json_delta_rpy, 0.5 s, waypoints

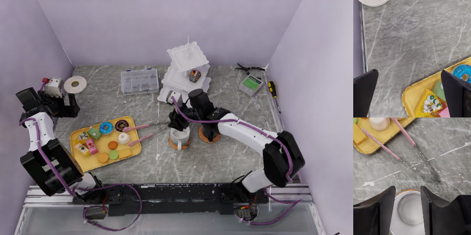R 275 2 153, 28 80 -53, 94 -35 -3, 39. L 342 454 160, 80 -9 -59, -11 -99 1, 90. Camera -183 4 944, 52 -3 -86, -1 -100 2

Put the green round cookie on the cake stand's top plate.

{"right": {"position": {"x": -71.9, "y": 177.5, "z": -25.5}, "rotation": {"roll": -6.4, "pitch": 1.3, "yaw": -1.6}, "grip": 0.44}, "left": {"position": {"x": 0.0, "y": -0.1, "z": 0.0}}}
